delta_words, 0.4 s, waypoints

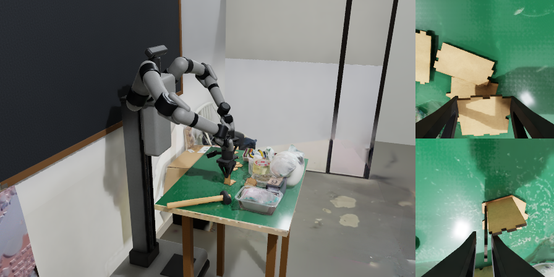R 95 779 1619, 1 100 -1, 57 0 82, 15. L 125 799 1965, 1 100 0, -55 1 83, 51. Camera 832, 0 34 94, 100 0 0

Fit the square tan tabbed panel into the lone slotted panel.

R right 2 up 15 tipaway 0 open 1 L right 4 up 18 near 29 tipnear 5 cw 10 tipright 8 close 11
